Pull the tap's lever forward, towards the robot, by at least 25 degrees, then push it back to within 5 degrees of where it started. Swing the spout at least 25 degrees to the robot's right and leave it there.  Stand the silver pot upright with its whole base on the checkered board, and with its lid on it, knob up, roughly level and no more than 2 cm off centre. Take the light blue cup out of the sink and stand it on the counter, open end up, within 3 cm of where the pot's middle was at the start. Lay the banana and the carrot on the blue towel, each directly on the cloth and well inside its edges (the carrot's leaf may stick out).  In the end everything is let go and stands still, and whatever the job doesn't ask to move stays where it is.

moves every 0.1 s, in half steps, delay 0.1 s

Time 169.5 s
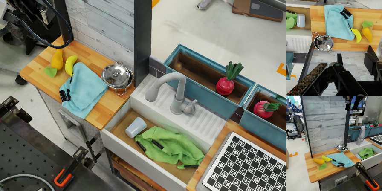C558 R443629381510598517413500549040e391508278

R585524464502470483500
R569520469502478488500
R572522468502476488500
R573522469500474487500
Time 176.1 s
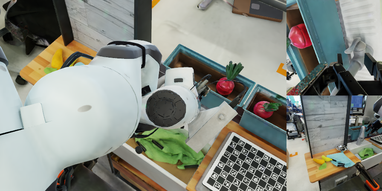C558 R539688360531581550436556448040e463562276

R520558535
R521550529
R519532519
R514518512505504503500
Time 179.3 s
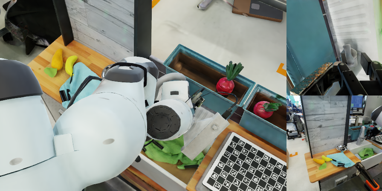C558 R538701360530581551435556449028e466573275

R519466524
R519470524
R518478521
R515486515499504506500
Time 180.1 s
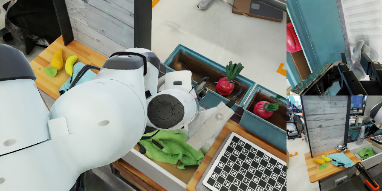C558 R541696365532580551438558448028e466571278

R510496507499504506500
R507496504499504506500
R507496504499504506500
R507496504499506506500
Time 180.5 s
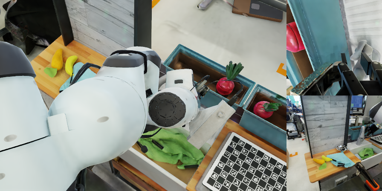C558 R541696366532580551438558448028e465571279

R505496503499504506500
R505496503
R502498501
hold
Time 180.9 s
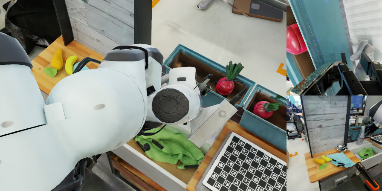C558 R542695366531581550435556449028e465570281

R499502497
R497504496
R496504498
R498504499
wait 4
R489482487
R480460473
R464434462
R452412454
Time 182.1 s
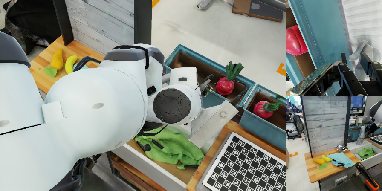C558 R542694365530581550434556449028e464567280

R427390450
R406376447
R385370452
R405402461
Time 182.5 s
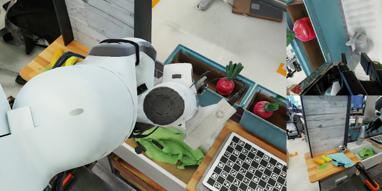C558 R537683361529580552434556450028e462558273

R402404463494502499500
R412428494489506503500
R418440526487510507500
R432452543487510507500
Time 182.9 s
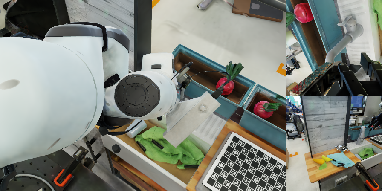C558 R523670358527582550432554450028e454542270

R440464561484512509500
R447470569483512511500
R459474564485512510500
R467482573488512509500
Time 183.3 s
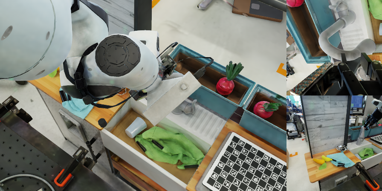C558 R512668366524587542426545449028e444534286

R472498578487514511500
R486508556491510509500
R501532544493506505500
R514556528
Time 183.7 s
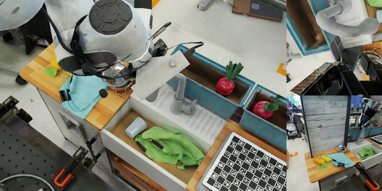C558 R507667377521591536421538451028e435532300

R527576501
R533590486
R534572462
R534550446
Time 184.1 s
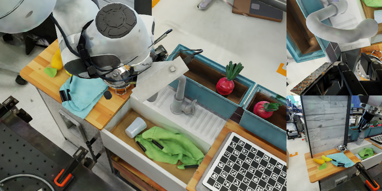C558 R508675376519592533419534452028e437536303

R537524436504496493500
R541508429504496493500
R546502427502494492500
R551500430502494492500
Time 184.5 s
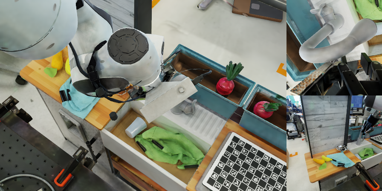C558 R513680365519592534418534454028e444539297

R535500455502492492500
R537502470501492494500
R536504483501492494500
R538504489500492496500
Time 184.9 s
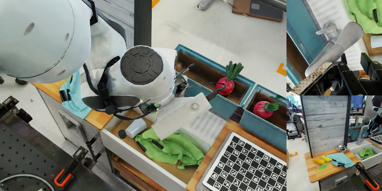C558 R520679356521592534418535455028e447539290

R534504496500492496500
R535506498502492496500
R536508501500492496500
R534508500499492497500
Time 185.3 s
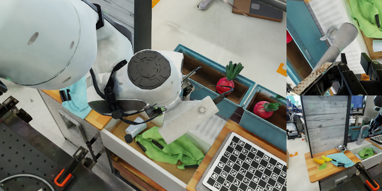C558 R524679354521592534418536455028e448540289

R533508502499492497500
R532508504501492498500
R532508504501492498500
R530508503500492496500
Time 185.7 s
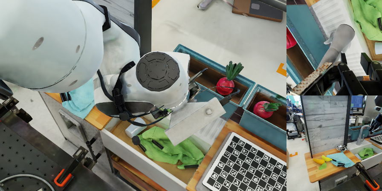C558 R527679353521592534418535455028e449540288

R526510503500492496500
R520510504500492496500
R515510506499492497500
R512508507499492497500
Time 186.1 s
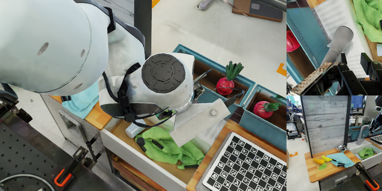C558 R529679353521592534418536455028e450541288

R510508507499492497500
R510508507499492497500
R508508506499494497500
R507506504
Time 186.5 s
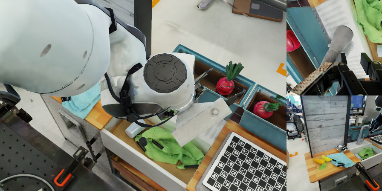C558 R530679353521592534420536453028e450542288

R504504502
hold
hold
hold
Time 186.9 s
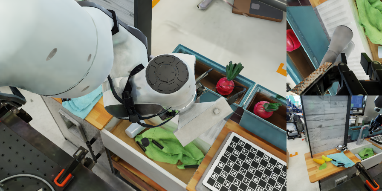C558 R531680354521592534420536452028e451543288

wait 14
R472504510502504505532
R444512520501510510532
R444512520501510510530
R429516526501514514521
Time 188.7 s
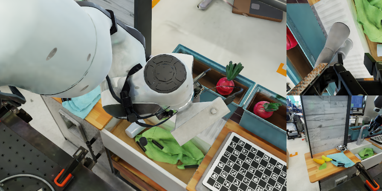C558 R528682355519592535419535452043e451543288

R423516529501518514512
R412518532502522517500
R432512525500518513500
R431514527500518513500
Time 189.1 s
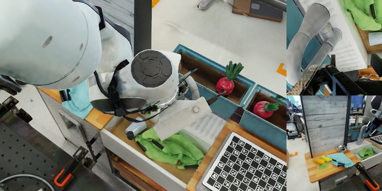C558 R517685359514593534414529457060e450543291

R432518529500520513500
R424526532500522516500
R440520522501518512500
R443528531500520513500
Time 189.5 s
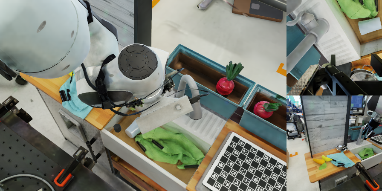C558 R507688364509594534410522463060e448543295

R443536538501522514500
R437546546501524519500
R452542538501518514500
R451548544500518516500
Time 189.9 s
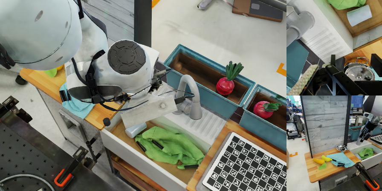C558 R498691369505594533406515470060e447544298

R458550548501520514500
R461550552501520514500
R464550551501520514500
R476540540501516512500
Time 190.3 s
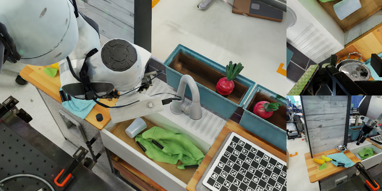C558 R490697374500594533403509476060e447547302

R484536534501514510500
R488532530502512508500
R489530528502512508500
R488528527502512508500
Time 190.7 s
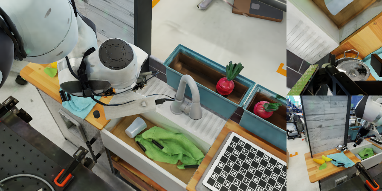C558 R487700377498594533402505480060e447550305

R488526527501510507500
R489526526501510507500
R489524526501510507500
R489524526501510507500
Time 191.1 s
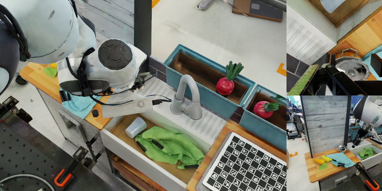C558 R485702379497594533402503482060e447551306

R491522520501508507500
R495520518502508505500
R497516514500506504500
R498514512500506504500
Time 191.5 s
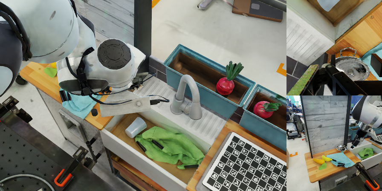C558 R484703380496594534401502484060e447553307

R498514512500506504500
R498514512500506504500
R499512511
R501510507
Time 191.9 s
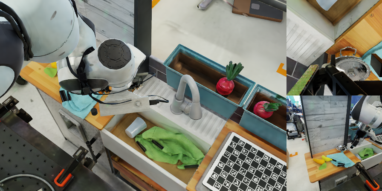C558 R483704381496594534401501485060e447553308

R502506501
R503502499
hold
hold
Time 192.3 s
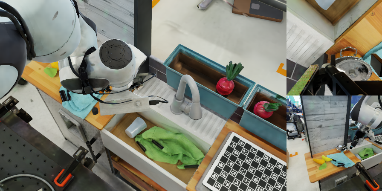C558 R483705382495594534401500487060e447555309

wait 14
R498512504500496500500
R497526510500494500500
R497538514500492500500
R499550518501494498500
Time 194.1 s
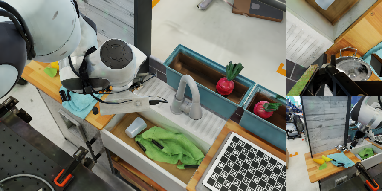C558 R483706383495594534401499486060e447555309

R505546516501494498500
R511548517
R513546518
R515544519
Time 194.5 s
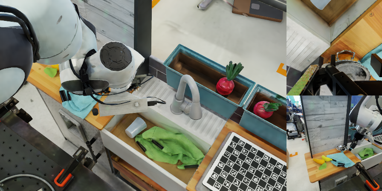C558 R481710384493594533401498485060e448558311

R514538517
R514536517
R514534517
R514536517
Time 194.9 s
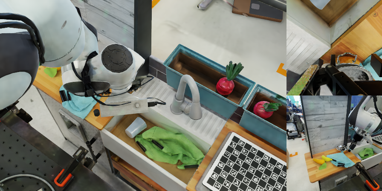C558 R481712385493594533401498485060e448561312

R512538516
R513536514
R512532511
R513526509
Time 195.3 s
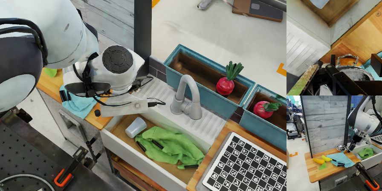C558 R481715386493594533401498484060e449563312

R513522509
R514520508
R514518508
R512518507
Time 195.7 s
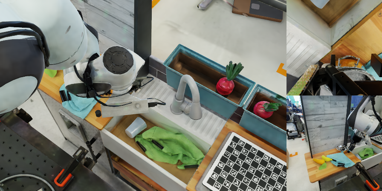C558 R481716386493594533401498484060e449564313

R511514506
R507508504
R504502502
hold
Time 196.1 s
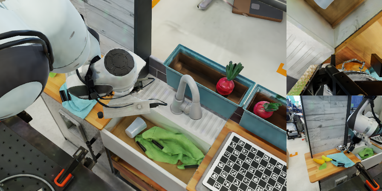C558 R483718387494594533401499483060e450567313

R499494502
R497494501
R497496501
R496496498
R498496499
R498496499
R498496499
R498496499
R498496499
R498496499
R499496497
R499496497
R497496496
R497498496
R497498496
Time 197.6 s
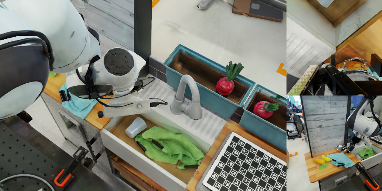C558 R483718387495594534401500483060e449567313

R496500495
R497500496
R497500496
hold
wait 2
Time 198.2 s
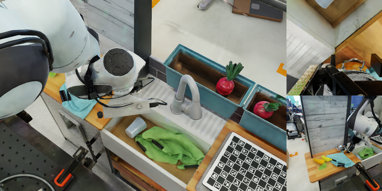C558 R483718387494594534401500483060e449567313

R499500502500500500460
R499500502500500500460
R499500502500500500460
R500500500500500500460
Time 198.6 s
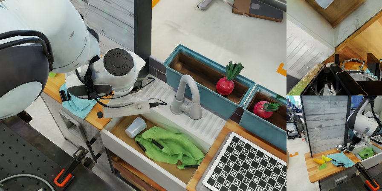C558 R483718387494594534401500484044e450567313

R500500500500500500461
R500500500500500500463
R500500500500500500463
R500500500500500500463
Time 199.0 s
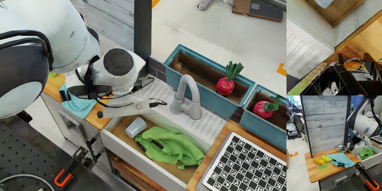C558 R483718387494594534401500484037e450567313

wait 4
R497484496
R496468491
R493452487
R490442485
R492452489
R494468490
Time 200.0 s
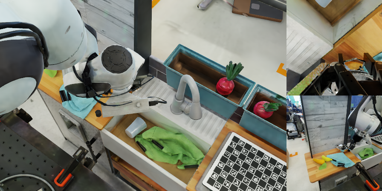C558 R482713386494594534401500483037e449563312

R495482493
R496492495
R498496499
R499496502
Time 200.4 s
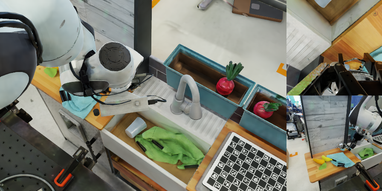C558 R481710384494594533402500482037e448559310

R501496503
R501496503
hold
hold
hold
